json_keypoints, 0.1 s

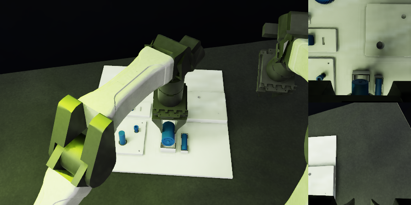R 369 -374 109, 53 -18 -83, -32 -95 0, 30. L 341 -110 62, 21 -4 -98, -25 -97 -1, 29. Camera -131 12 717, 65 -12 -75, -19 -98 0
{"right": {"points": [304.4, -352.7, 207.6, 376.7, -350.4, 108.6, 360.4, -398.0, 108.4]}, "left": {"points": [316.2, -105.0, 179.0, 335.0, -133.9, 61.5, 347.0, -86.7, 61.9]}}

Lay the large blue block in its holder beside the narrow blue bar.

{"right": {"points": [304.4, -352.7, 207.8, 376.7, -350.5, 108.8, 360.6, -397.9, 108.6]}, "left": {"points": [317.3, -106.0, 171.5, 340.3, -121.9, 54.4, 345.3, -102.6, 54.5]}}
